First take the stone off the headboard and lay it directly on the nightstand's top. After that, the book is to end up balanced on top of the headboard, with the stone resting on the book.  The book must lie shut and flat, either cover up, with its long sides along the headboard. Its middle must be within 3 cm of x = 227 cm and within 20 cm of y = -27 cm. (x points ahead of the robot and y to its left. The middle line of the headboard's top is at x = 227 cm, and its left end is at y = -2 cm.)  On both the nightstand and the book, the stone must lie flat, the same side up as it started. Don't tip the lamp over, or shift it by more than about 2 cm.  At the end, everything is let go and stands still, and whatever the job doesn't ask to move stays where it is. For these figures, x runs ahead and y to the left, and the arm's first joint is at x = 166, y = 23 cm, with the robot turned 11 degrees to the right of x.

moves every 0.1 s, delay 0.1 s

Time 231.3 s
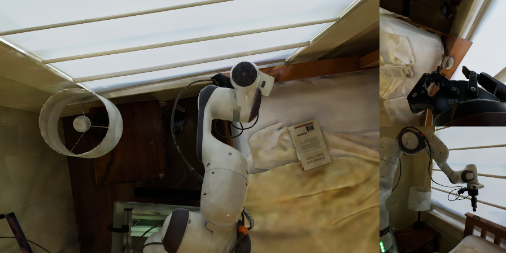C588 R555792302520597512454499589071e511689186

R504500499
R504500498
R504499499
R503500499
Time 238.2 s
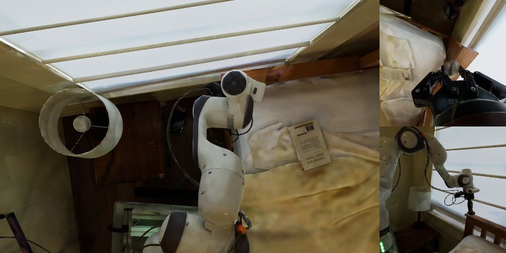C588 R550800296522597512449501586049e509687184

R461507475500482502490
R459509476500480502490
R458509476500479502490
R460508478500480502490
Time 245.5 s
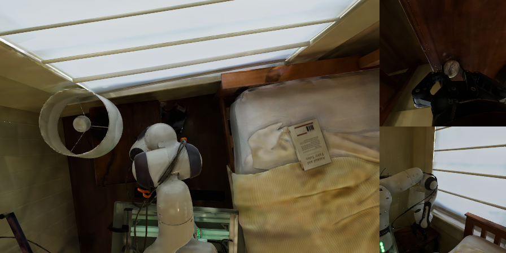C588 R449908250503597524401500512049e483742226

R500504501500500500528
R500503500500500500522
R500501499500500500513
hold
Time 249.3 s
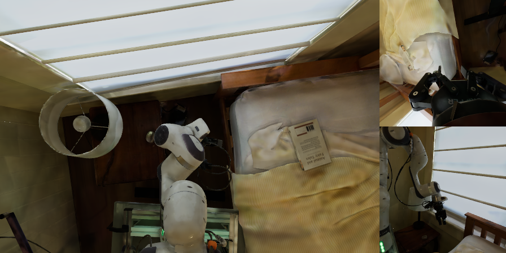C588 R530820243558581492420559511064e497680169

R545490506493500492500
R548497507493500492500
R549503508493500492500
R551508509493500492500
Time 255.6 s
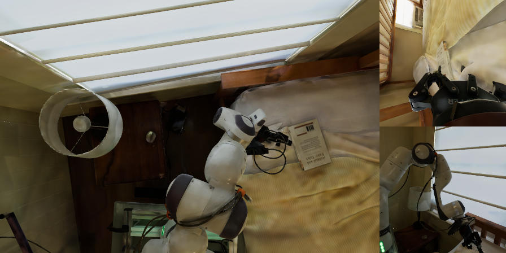C588 R603825243586540469456590493064e512702203

R526506491
R532508490
R536509490
R537511492
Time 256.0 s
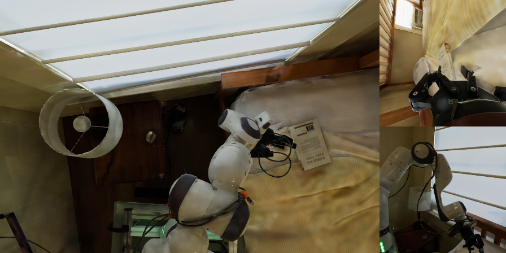C588 R609825239586540468456589494064e513702202

R536512494
R528511499
R525511502
R523511503
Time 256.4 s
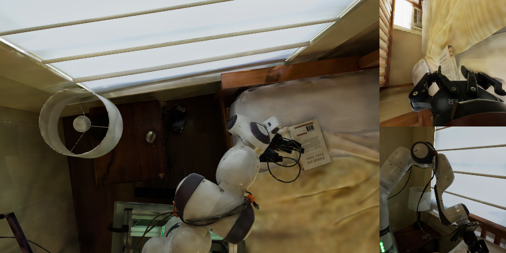C588 R616826235585541468455589494064e517703202

R521510504
R522510503
R521510503
R521510503
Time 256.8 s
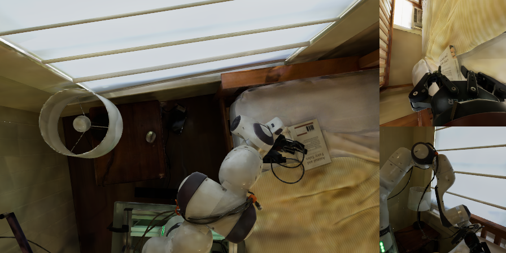C588 R620827234585541468455589494064e518704202

R519510503
R519510504
R519510503
R518510504
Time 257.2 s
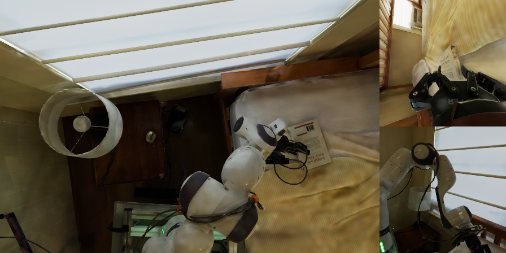C588 R622827233585541468455589494064e519705202

R515509505
R513508505
R512507506
R511507506
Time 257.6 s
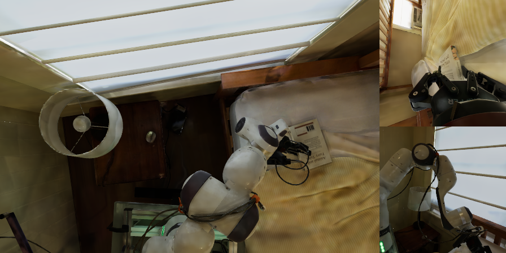C588 R624828233585541468455589494064e520706203

R511507506
R510507505
R507506504
R504504502
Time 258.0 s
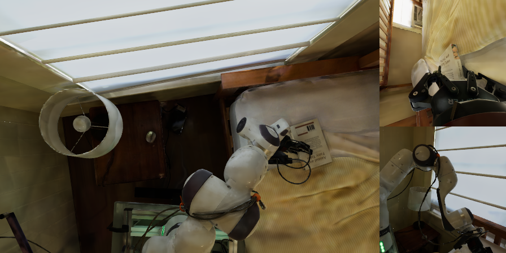C588 R626829234586540469455589492064e521707204

R500502502
R498500501
R497499500
R497499499
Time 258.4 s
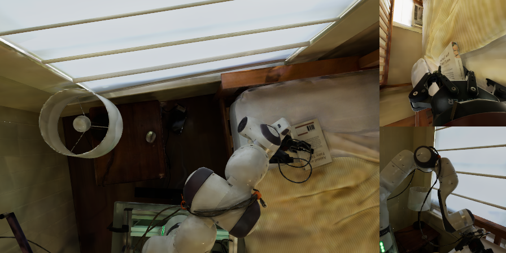C588 R627830235586540469456589492064e522708205

R497499499
R497499499
R497499499
R497498499
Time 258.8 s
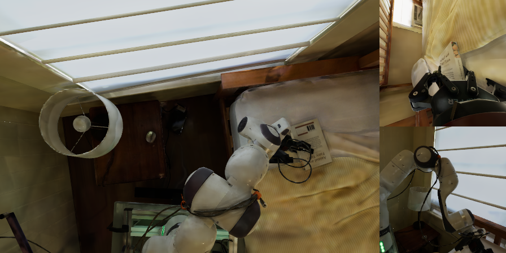C588 R627830235586540469456589493064e522708205

R497498499
R498498498
R498498498
R498498498
R498498498
R499497499
R499498499
R500498500
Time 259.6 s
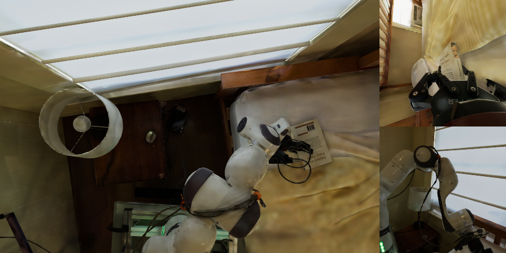C588 R627830235586541469456589493064e522708204

hold
hold
hold
hold
R499495501497498495460
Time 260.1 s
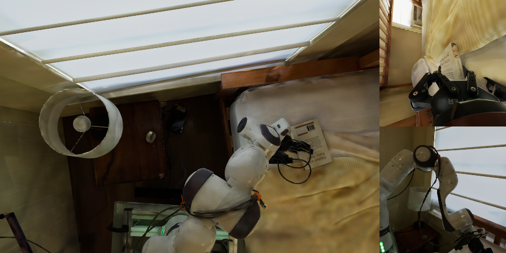C588 R627830234586541469456589493064e521708204

R497490502494496490460
R496486503491495485460
R495484504490494482460
R498483503492495485460
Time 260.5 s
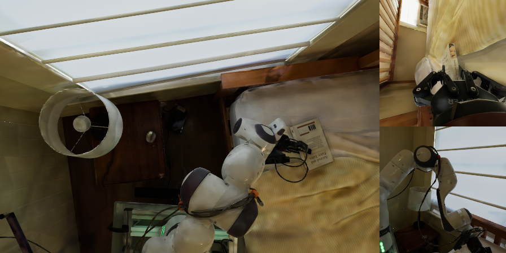C588 R625827235590532471463592487038e520708205

R501483502495497490466
R503473504500497492476
R503463506503496492478
R499451512507492489478
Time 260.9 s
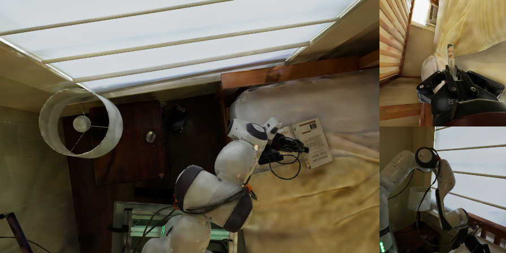C588 R624822237594522474473594481022e516708207

R493443517509488487478
R487445523510484486490
R483450527510482486490
R480460532508480487490
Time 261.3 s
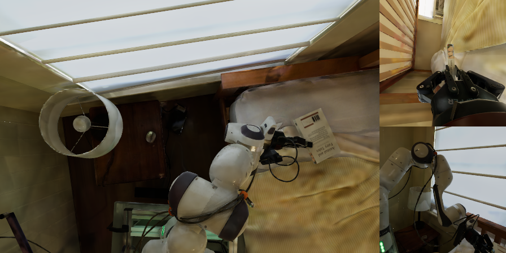C588 R622809244599512489486598486022e512702203

R479468535506478487490
R486478525504484490490
R485481526503484491490
R484482529503483491490
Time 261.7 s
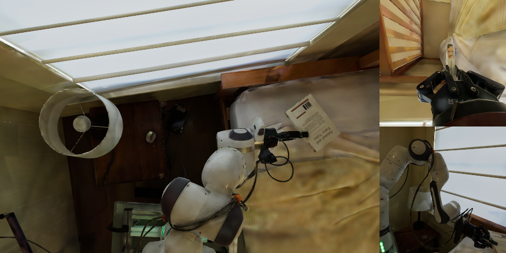C588 R615803254599503511498600491021e508699201

R487482525503486493490
R484483527503484493490
R480482530503483494490
R483483526503485494490
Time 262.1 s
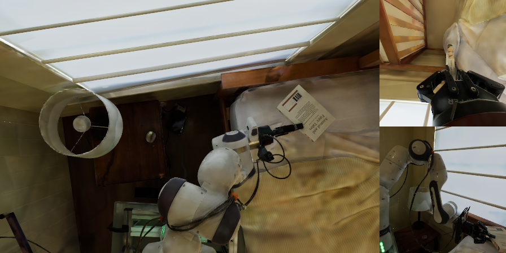C588 R609800264595496531506600493021e506699201

R479484527503484495490
R476485529503482496490
R478486526503484497490
R476487526503483497490
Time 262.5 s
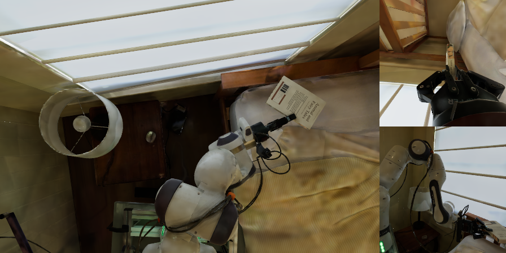C588 R602799272589494546509600496021e505698200

R473487527503483498490
R475488524503484498490
R473489524503484499490
R470490525503483500490
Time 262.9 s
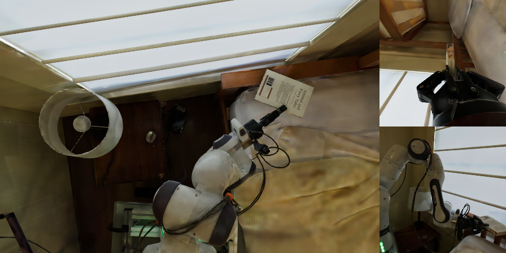C588 R592799281579493561509600500021e503697200

R472491523503484500490
R469492522502483501490
R467493521502483501490e487496497
R469493519501484501490e485497498
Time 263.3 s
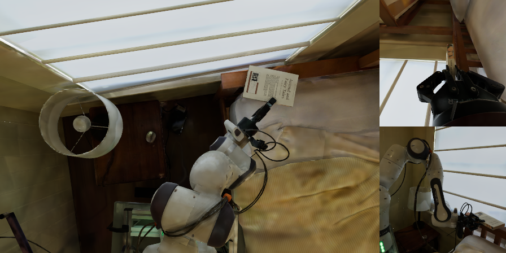C588 R581800288566494575507600502021e502696199

R470494517501485502490
R473495516501487502490
R476497516500488502490
R479500518500489501490e434526521
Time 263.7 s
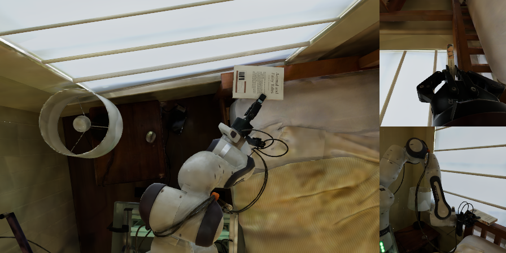C588 R571799291554496584502600503021e493696200

R486500517499491499490e444527520
R491499516499492498490
R496498515500494498490
R499496514500495498490
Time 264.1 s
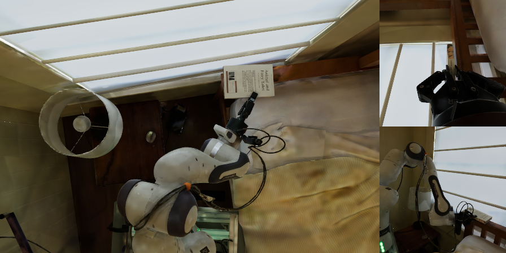C588 R564801293547498588499600503021e479701203

R499494514500495498490e467523511
R498493515500495498490e466524509
R495493516500495497490
R495493516500495497490
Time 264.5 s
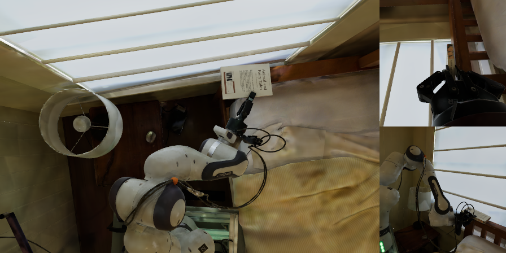C588 R562802294543499590497600502021e471705204

R499492515500497497490e475521507
R503490513501498497490e480517506
R505489513501499497490
R506488513501499497490
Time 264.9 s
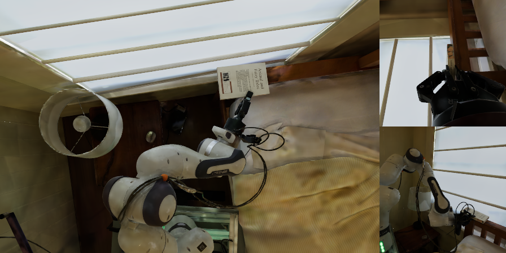C588 R560803295540500591497600501021e466708205

R507488512502500497490
R506489511501500497490
R504493509
R501497505
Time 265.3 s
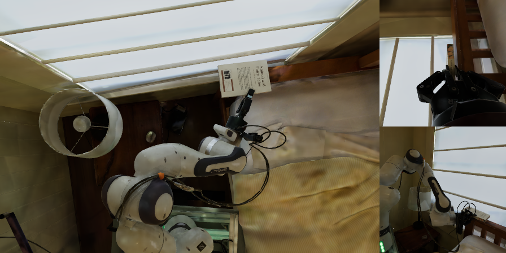C588 R562800297540499592499600502021e464710206

hold
hold
R500501498
R501500498
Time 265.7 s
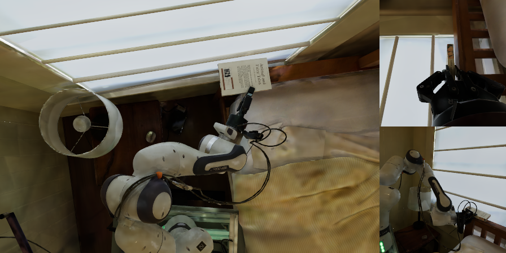C588 R561800298539499592500600502021e464711206

R501500498
R501499498
R501499498
R501499498
R501499498
R501499498
R500500498
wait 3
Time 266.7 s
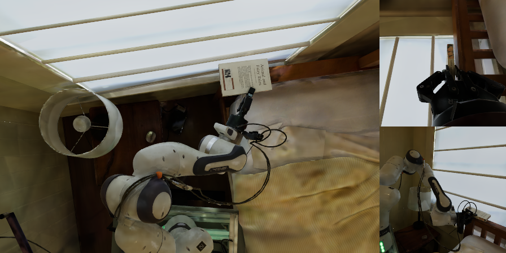C588 R562800298540499592500600502021e464711206

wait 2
R499504501
R499508502
R499512502501499500490e485523509
R500513502e481530511
R501514503
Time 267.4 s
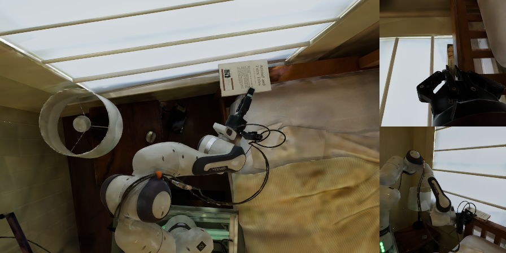C588 R561802297541499591499600502021e463712207

R500514505500497499490
R499514507500497498490e475540512
R499513507500497498490e475541511
R499510507500497498490
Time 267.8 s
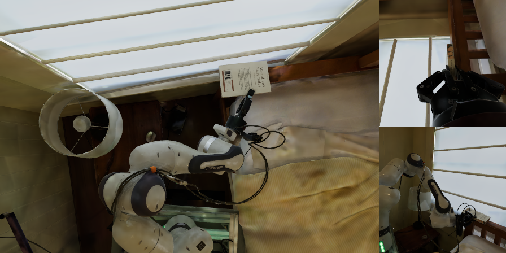C588 R562805297541499591498600502021e459717208

R498508507500497498490
R500504507e484526505
R500503506e488520504
R500503505
